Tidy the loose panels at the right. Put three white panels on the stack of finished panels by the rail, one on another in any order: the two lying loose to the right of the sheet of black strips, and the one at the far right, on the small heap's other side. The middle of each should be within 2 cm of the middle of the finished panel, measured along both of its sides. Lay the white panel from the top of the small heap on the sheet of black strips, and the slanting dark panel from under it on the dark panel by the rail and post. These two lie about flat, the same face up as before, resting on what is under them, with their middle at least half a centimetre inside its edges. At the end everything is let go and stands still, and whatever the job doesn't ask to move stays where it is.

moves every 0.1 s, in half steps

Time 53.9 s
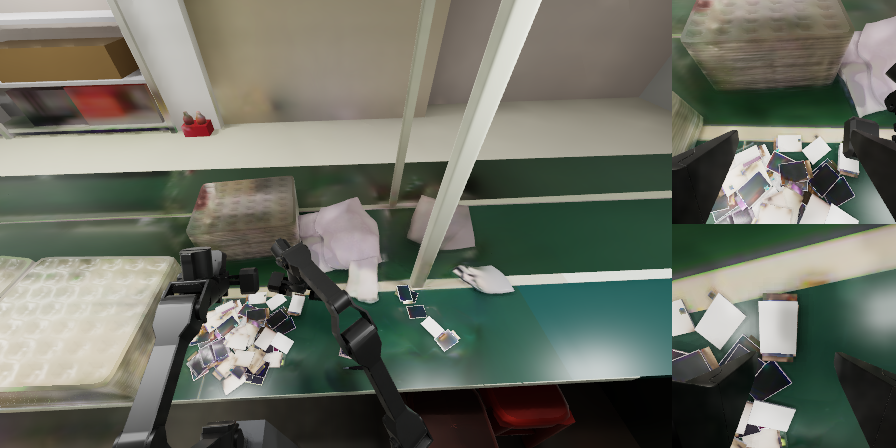C545 R465696365492599508598509484058 L424647356493565576600502507087

hold
hold
hold
hold
hold
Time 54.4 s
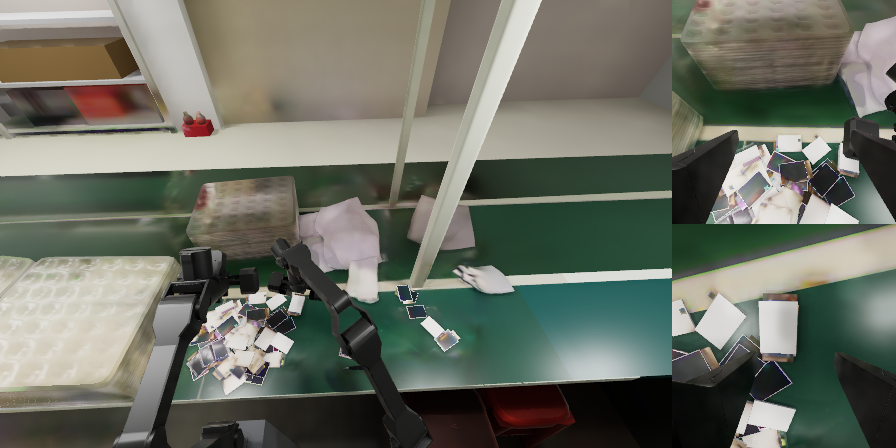C545 R465696365492599508598509484058 L424647356493565576600502507087

hold
hold
hold
hold
hold
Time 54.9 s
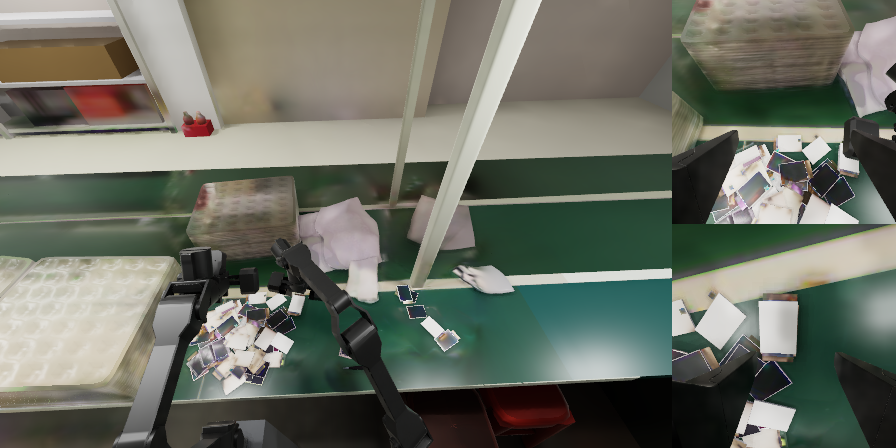C545 R465696365492599508598509484058 L424647356493565576600502507087

done
